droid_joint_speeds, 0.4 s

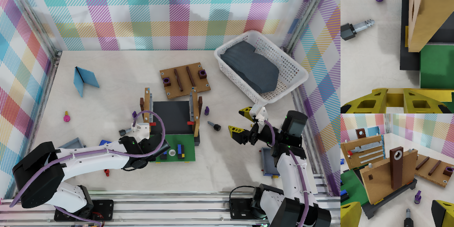R joints -18 54 23 -2 -68 -31, 259 -227 190, 59 78 -21, 80 -60 1, 69. L joints -60 84 46 -37 -31 -57, 212 107 74, 55 7 -83, 4 -100 -6, 15. Camera -159 -6 967, 50 1 -87, -1 -100 -1

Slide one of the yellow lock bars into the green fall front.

[0.00, 0.00, 0.00, 0.00, 0.00, 0.00, 0.26, 0.02, -0.08, -0.08, 0.02, -0.01, 0.03, 1.00]
